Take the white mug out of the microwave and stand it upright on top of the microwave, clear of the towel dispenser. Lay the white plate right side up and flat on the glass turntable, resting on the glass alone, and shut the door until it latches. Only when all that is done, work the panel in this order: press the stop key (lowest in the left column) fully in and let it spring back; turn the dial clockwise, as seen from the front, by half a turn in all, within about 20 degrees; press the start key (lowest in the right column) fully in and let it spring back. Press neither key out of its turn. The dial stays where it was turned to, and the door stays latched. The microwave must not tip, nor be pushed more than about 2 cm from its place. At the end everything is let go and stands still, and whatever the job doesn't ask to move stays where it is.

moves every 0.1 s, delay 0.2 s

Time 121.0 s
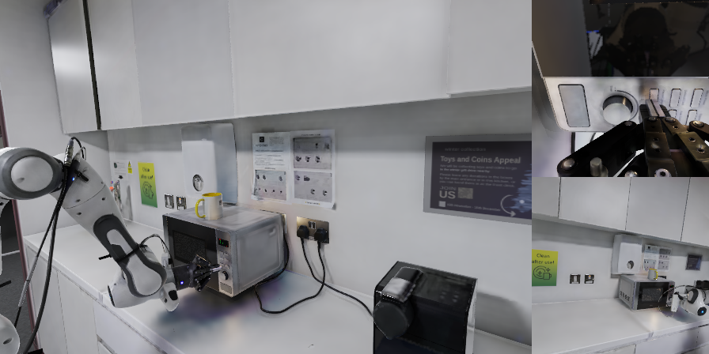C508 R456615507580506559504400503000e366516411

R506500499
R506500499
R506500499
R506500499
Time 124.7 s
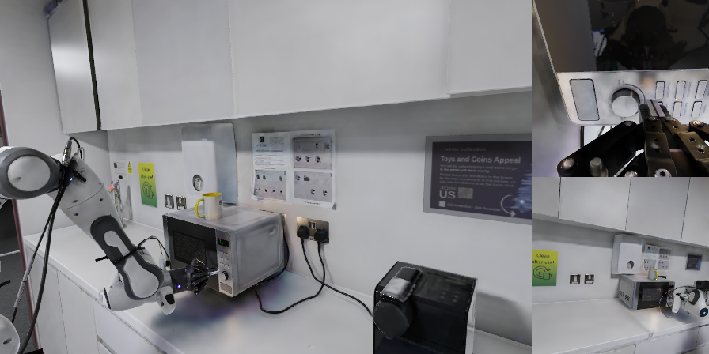C508 R454618504580508560509400501001e366516410

R505515492509500508540
R507511496507500505532
R509506500505501502523
R510501503503501500514
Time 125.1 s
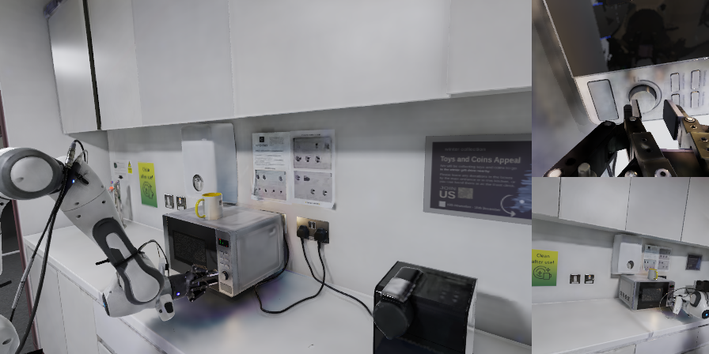C508 R453622502578510562518402493033e367516411

R511499505502501500505
R510499504
R510499503
R510500503
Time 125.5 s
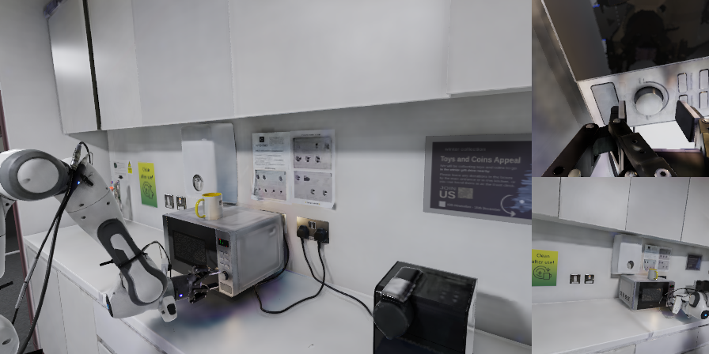C508 R455623504578510562520402490052e368517413

R509501502
R508501500
R506501498
R505501496
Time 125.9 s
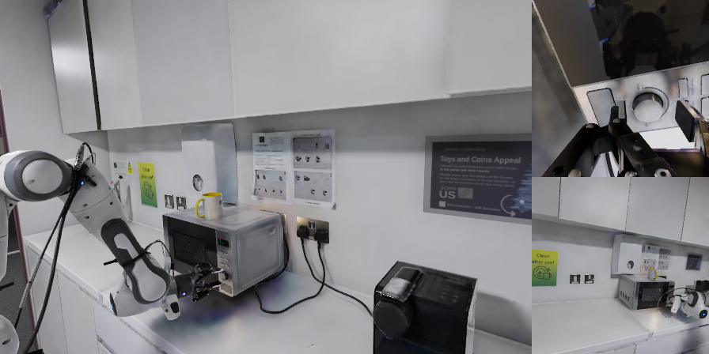C508 R456623506578509562519402490052e369518415

R504501496
R503500496
R502500496
R501500498
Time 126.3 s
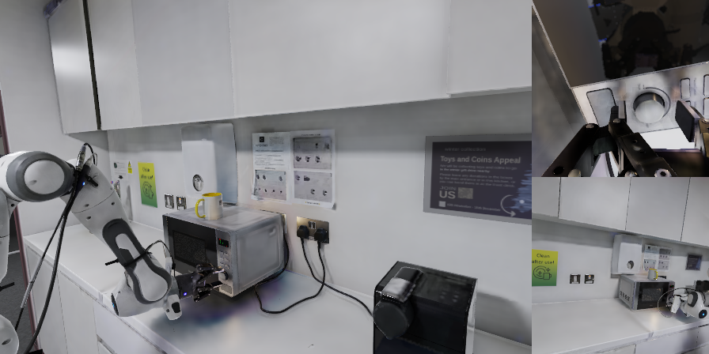C508 R457623506578509562519402489052e369518415

hold
R498499500
R498499501
R498499500
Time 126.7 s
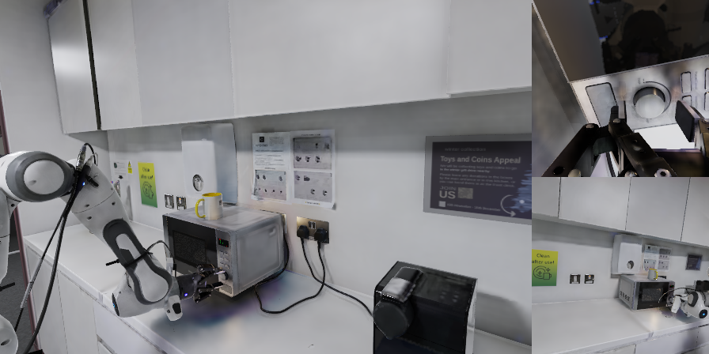C508 R458624505578509561520403489052e370518415

hold
hold
hold
hold
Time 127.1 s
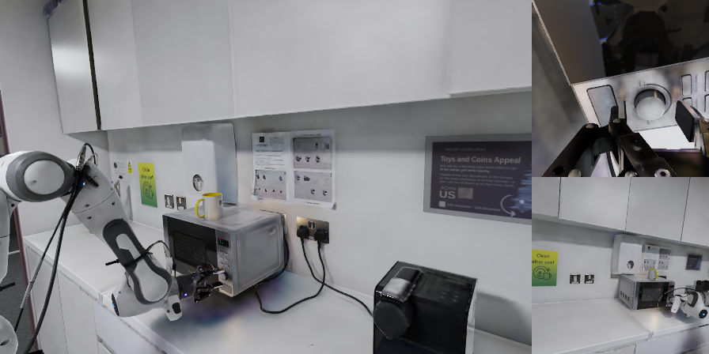C508 R458623506578509562520403489052e370518415

hold
R500499500
R501499501
R501499501
R501499501
R501499501
R501499501
hold
hold
R501500501
R502500502
R502501502
R502501501
R501502501
R501502500
R501502500
R501502500
R501502500
R500502500
R500502501
R500502501
R500502501
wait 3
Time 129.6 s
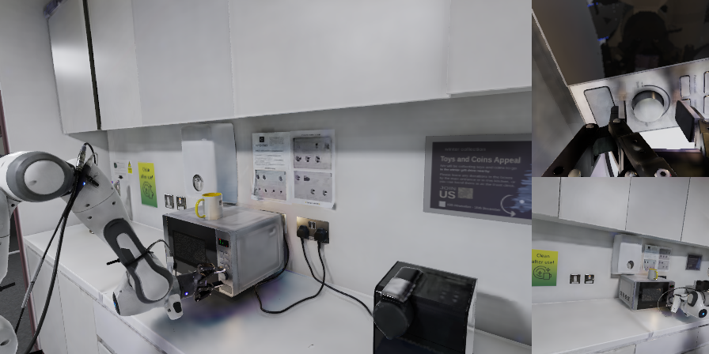C508 R458623506578509562520403489052e370518415

hold
hold
R500499500500500499460
R501500501500500499460
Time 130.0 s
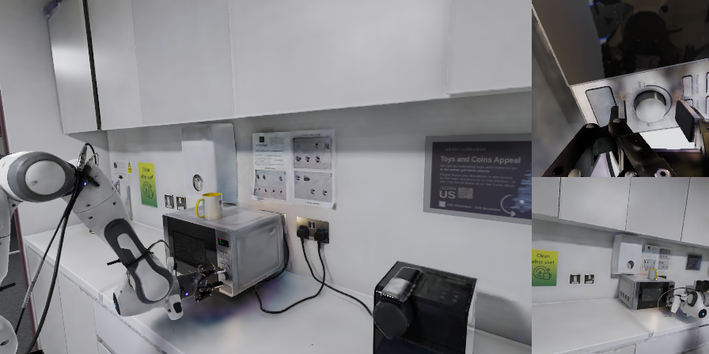C508 R459624506578509562520403489052e370518415

R501500501500500499460
R501499501500500499460
R501499500500500499469
R501499500500500499471
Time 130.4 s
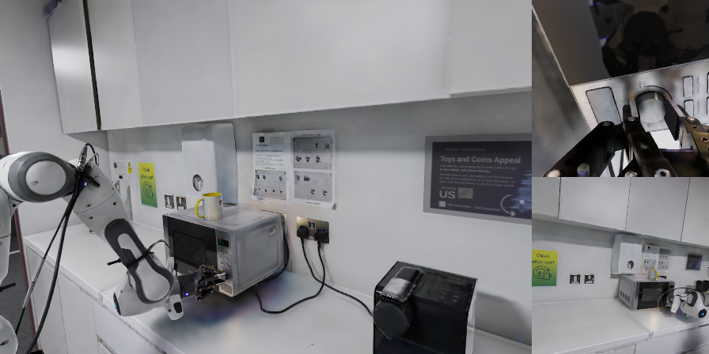C508 R459624506578509562520403489030e370519416

R501499500500500499471
R501499500500500499471
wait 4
R505500504506500504490
R504500503511501508490
R504500503524503519490
R504500503536504528490
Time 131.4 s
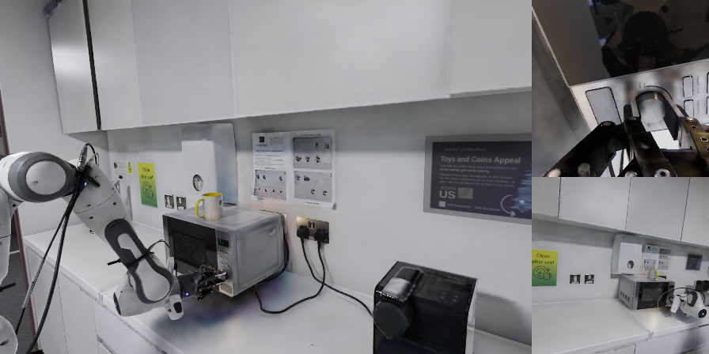C508 R459624506578509562521403488029e370519416

R504500503543505534490
R504500503547505537490
R505500503548506538490
R505500503549506539490
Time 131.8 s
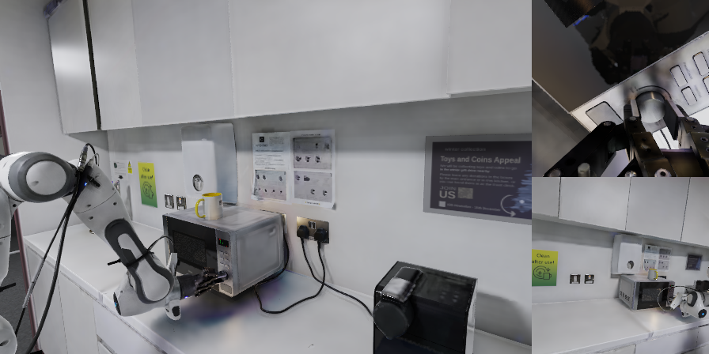C508 R459624506578509562542420458029e370519415

R505500503550506540490
R504499502550506540490
R503499502550506540490
R504499502550506540490
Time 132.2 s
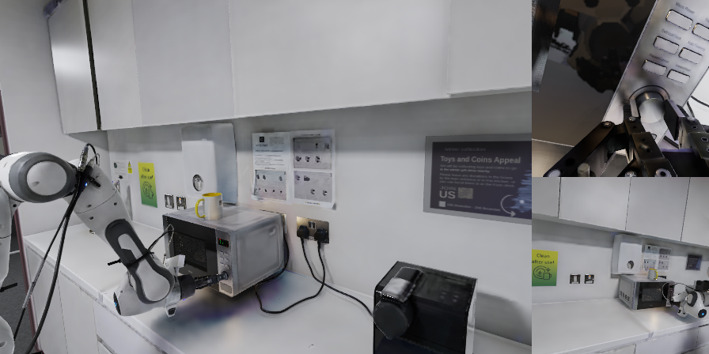C508 R459624506578509562561467428030e371519415

R504499502550506540490
R503499501550506540490
R501498499550506540490
R499498498549506540490
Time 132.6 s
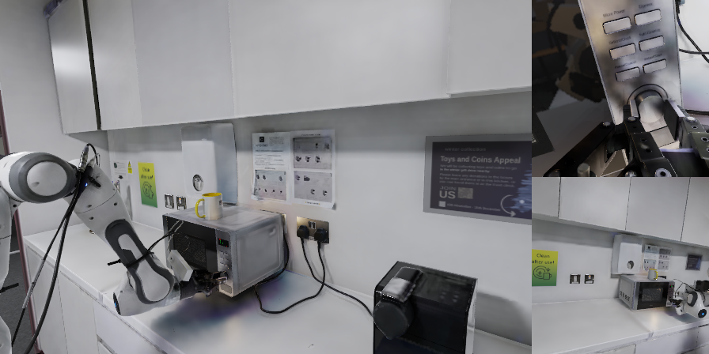C508 R459624506578509562558528423031e371519415

R499498497549506540490
R499498497549506540490
R499498496549506540490
R498498496549506540490
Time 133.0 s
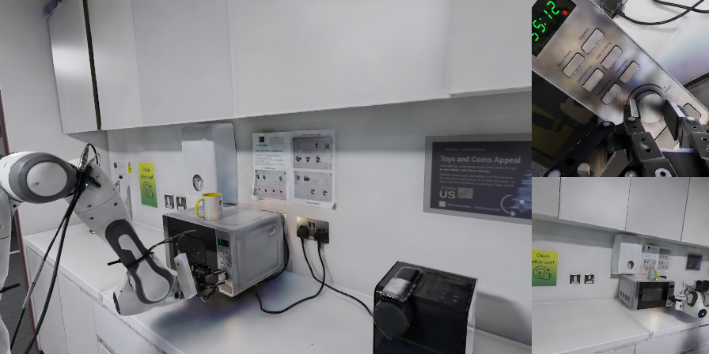C508 R458624506578509562533579448030e372518414

R498499496549505540490
R498499496549505539490
R498499496535504528490
R497499495521502517490
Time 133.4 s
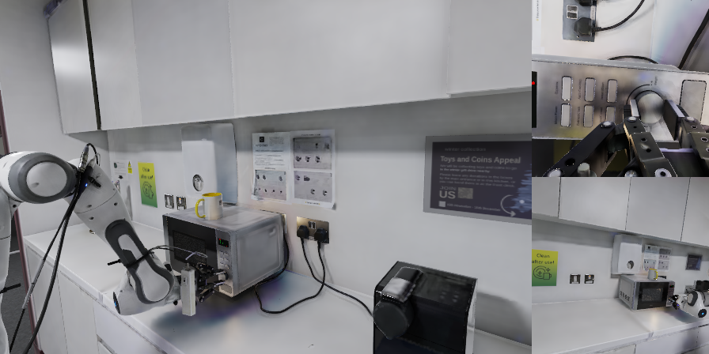C508 R458624506579509561496600492030e372518414

R497499495510501509490
R497499495506500505490
R500500500500500500490
R500500500500500500490
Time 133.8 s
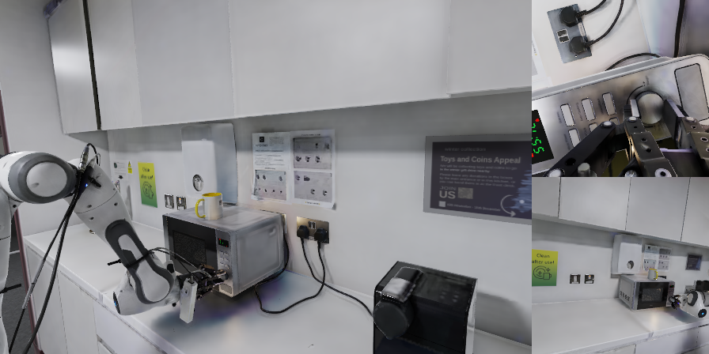C508 R458624506579508561479597514029e372518413

hold
hold
hold
hold
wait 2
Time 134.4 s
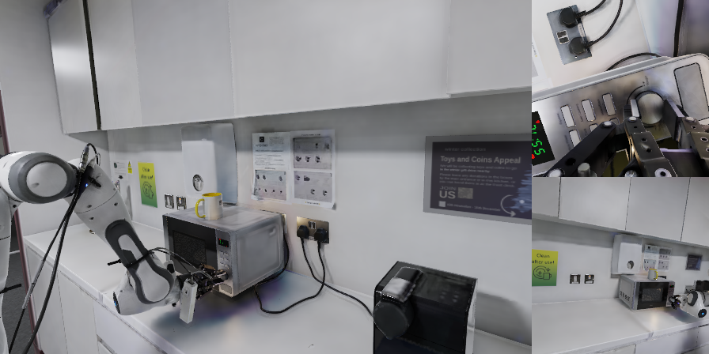C508 R458624506579508561478597514029e372518413

R500500500499500500514
R500500500499500500513
R500500500499500499513
R500500500500500500507
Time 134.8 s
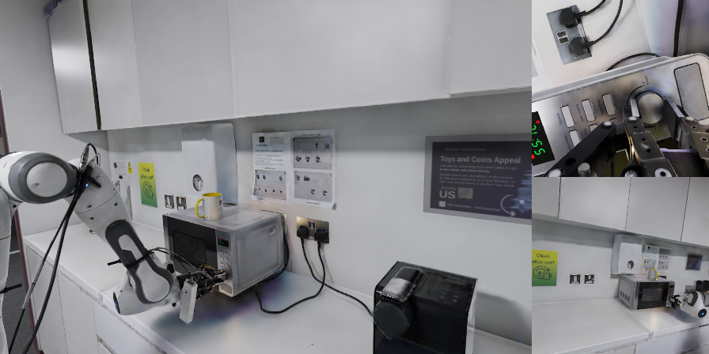C508 R458624506579509561478597515032e372518413

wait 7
R495500495
R491500489
R488499484499500499500
R486496479498501498500
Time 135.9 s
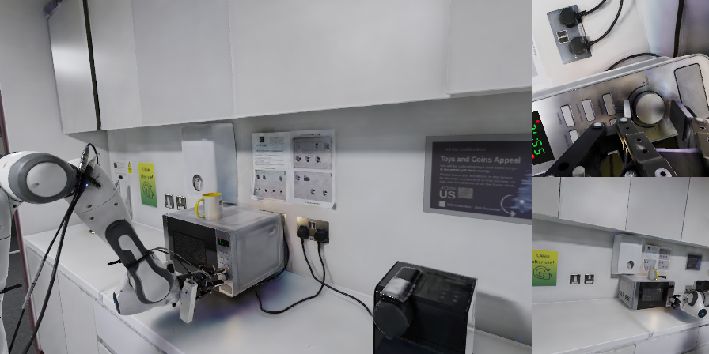C508 R458624506579509561479597514042e372518413

R492487478495502494460
R498478479492503490460
R504472479490505487460
R507471479489506486470
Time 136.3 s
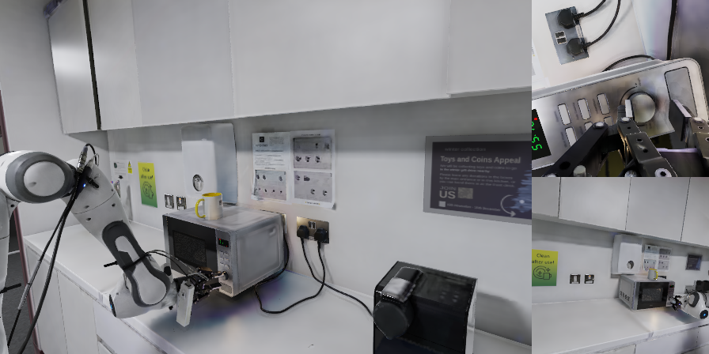C508 R457625504579509561480597511035e371518412

R507475480490506488479
R506479482491505490489
R504485486494504493500
R504489490496503496500
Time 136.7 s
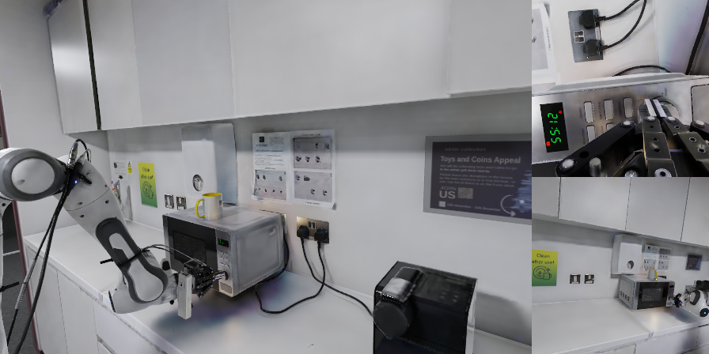C508 R459618501582506557492600501001e369516410

R503493493498503498500
R504494495
R504494498
R506495500
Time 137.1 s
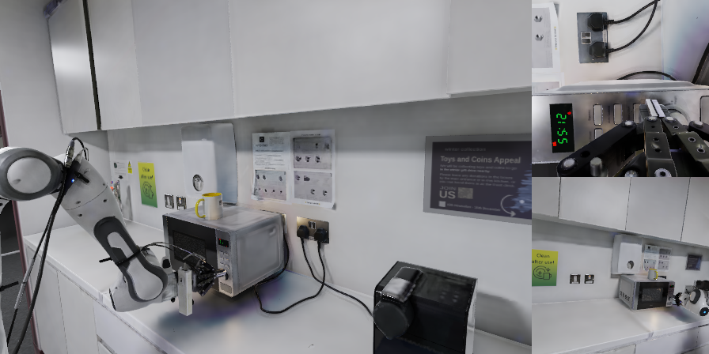C508 R461616500583505556496600497000e368516409

R506496501
R506498501
R506500501
R507502501
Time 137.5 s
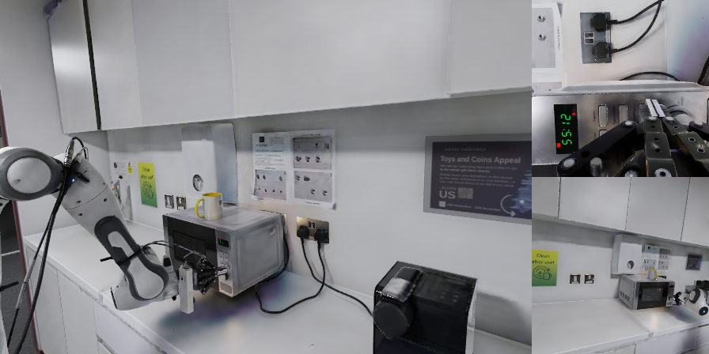C508 R461615501583504556497600498000e368516409

R507503501
R507503502
R507503502
R506503502
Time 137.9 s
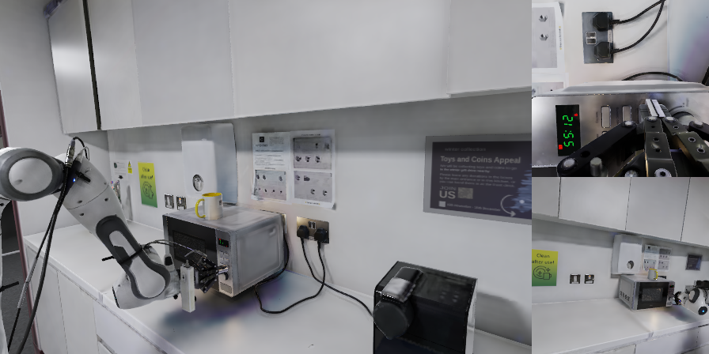C508 R462614502583503556498600498000e369516409

R506504501
R506504501
R506504501
R506504501
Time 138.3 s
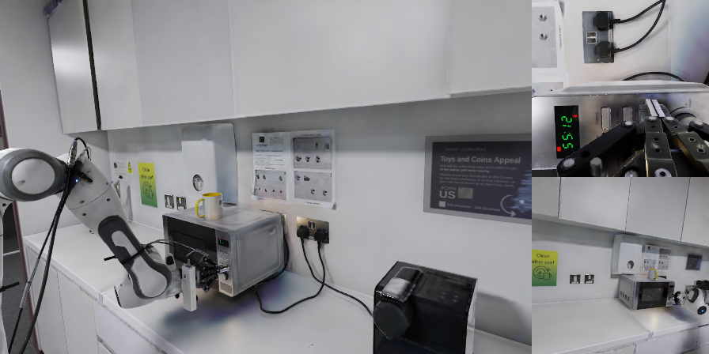C508 R463614503583503556498600498000e369516410

R507504502
R507504503
R508504504
R509504505
R510504506
R511504507
R511504507
R511504507
R511504507
R511504507
R511504507
R511504507
R511504507
R511504507
R504500499
R498497491
R491492483
R484488475
R476475466499503501540
R471463460499503500540
R470457461499505500540
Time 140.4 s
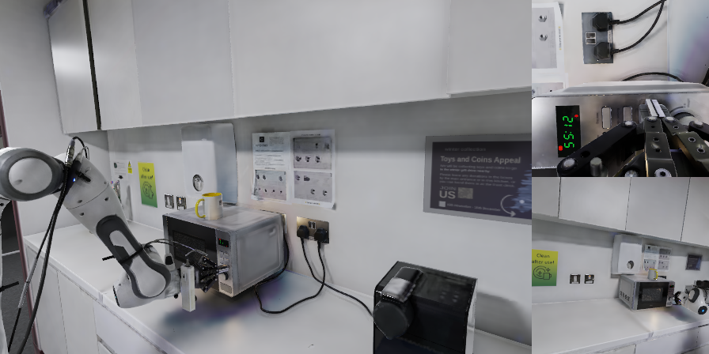C508 R462614501583504555497600498001e367515408

R471455464499506500540
R476467473500505500540
R481480482500503500540
R486492487500502501540
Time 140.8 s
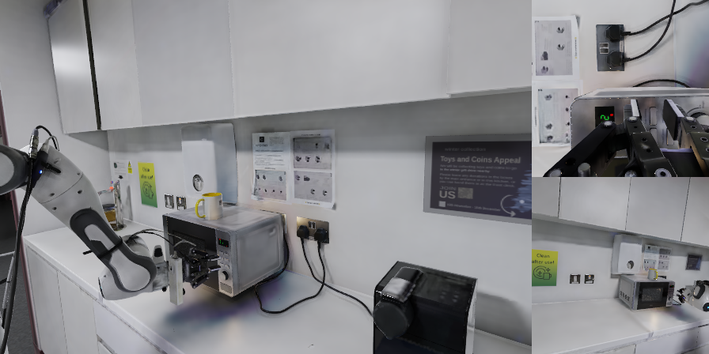C508 R457604493585504552497600497033e357512398

R491499491499501501540
R492501493499501502532
R493501494499501501523
R494499495500501501515
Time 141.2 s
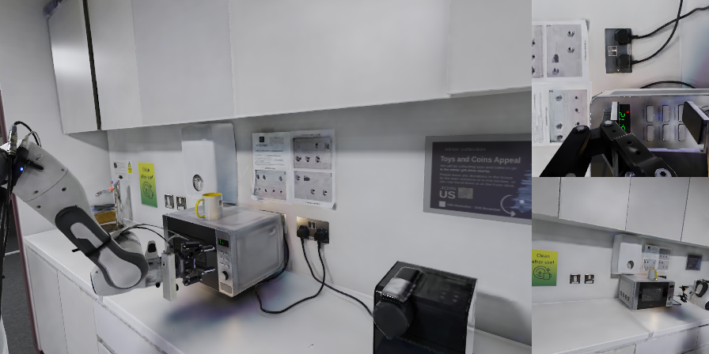C508 R455600491586503551498600498069e352511394

R496498496500500501506
R498498497
R500498497
hold
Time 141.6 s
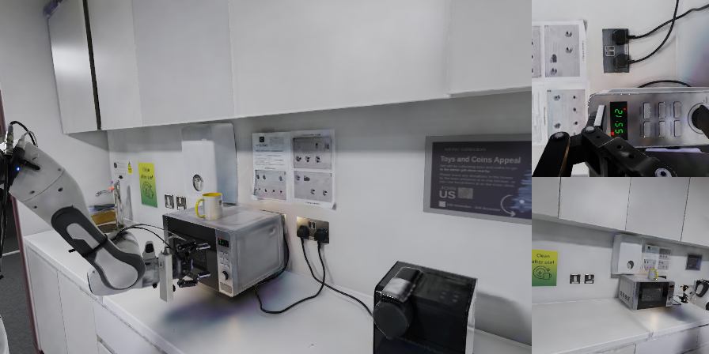C508 R453600490586504550497600497088e351511393

hold
R501501501
R501502502
R501501502
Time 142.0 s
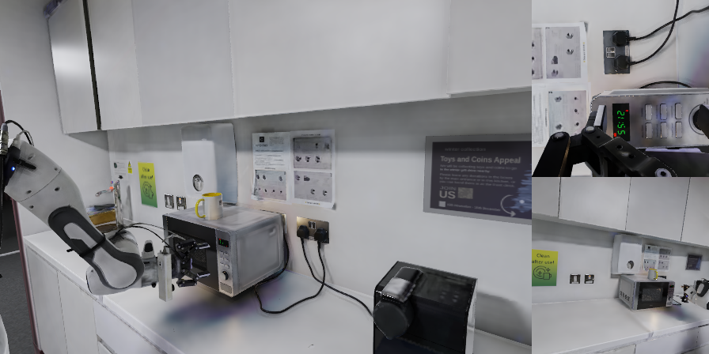C508 R453600489586504550496600497088e351511391

R501501502
R501501502
R501501502
R501501502
R501501502
R501501502
R501501502
R501501502
R501501502
R501501502
R501501502
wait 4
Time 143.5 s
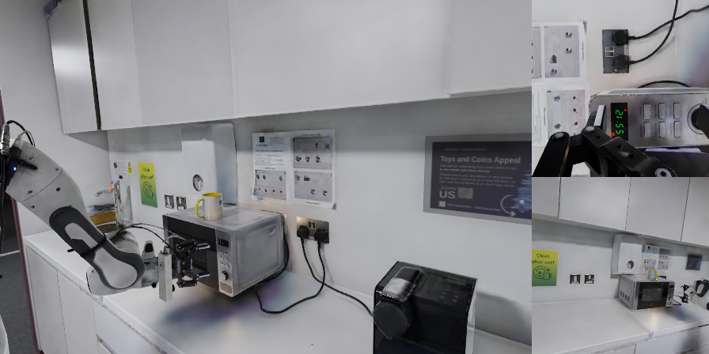C508 R453600489586505551496600497088e351511392

hold
hold
hold
hold
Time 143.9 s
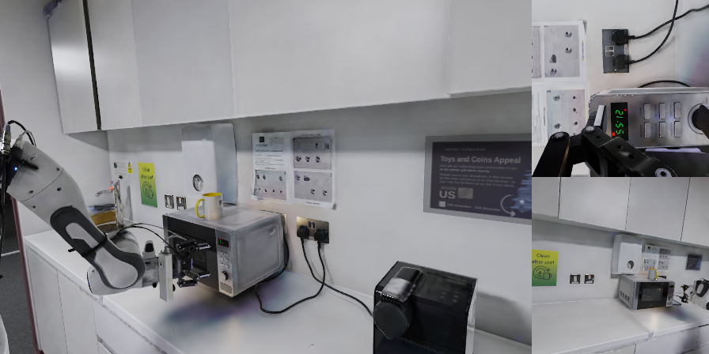C508 R453600490586505551496600497088e351511392

hold
hold
hold
hold
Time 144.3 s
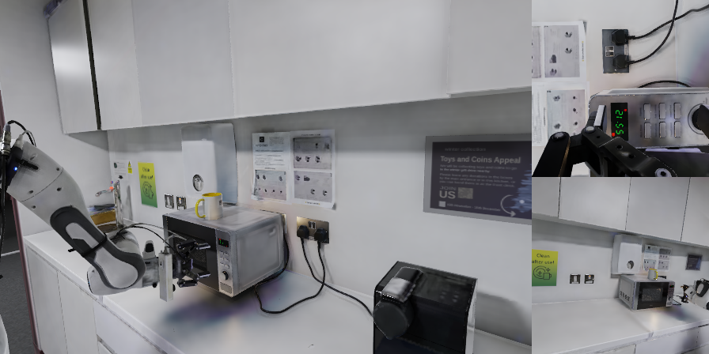C508 R453600490586505551496600497088e351511392

hold
hold
hold
hold
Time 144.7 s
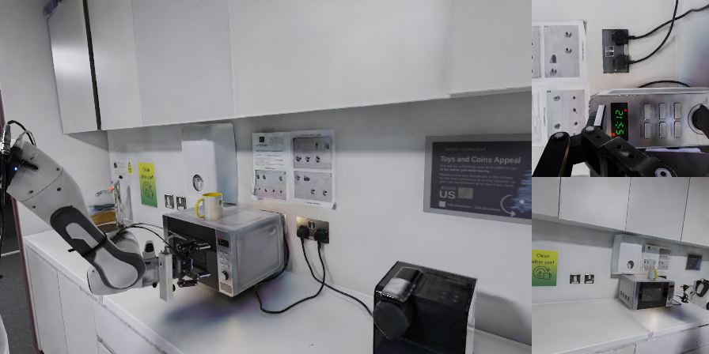C508 R453600490586505551496600497088e351511392

done
